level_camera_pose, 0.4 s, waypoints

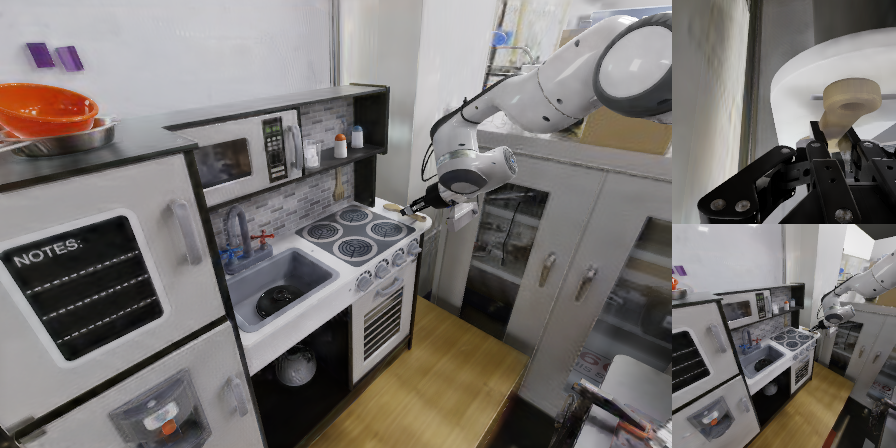R 203 458 902, -53 63 57, -73 0 -69, 18. Camera 732, -2 48 88, 100 4 0
R551614475447563557427500431018

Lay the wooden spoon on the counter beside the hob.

R551615477446562557428501431000
